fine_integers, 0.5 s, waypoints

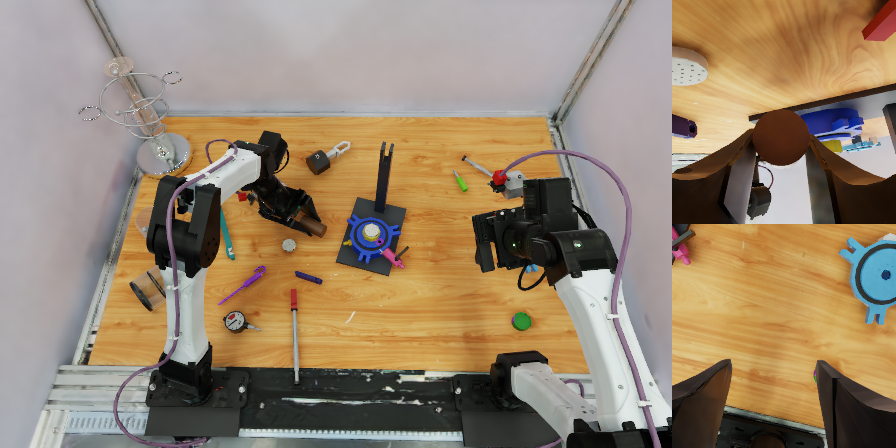R 218 -270 203, 56 15 -82, 26 -97 0, 62. L 363 96 52, -7 -41 -91, 86 -49 16, 32. Camera -163 7 962, 50 3 -86, 2 -100 -2
21798,-27003,20299,-28946,-3775,-9201,6239,36287,9622,5173,24295,13542,-3772,3177

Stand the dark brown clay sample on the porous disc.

21801,-27003,20308,-28935,-3792,-9171,6296,36725,5698,11497,24694,4119,640,0
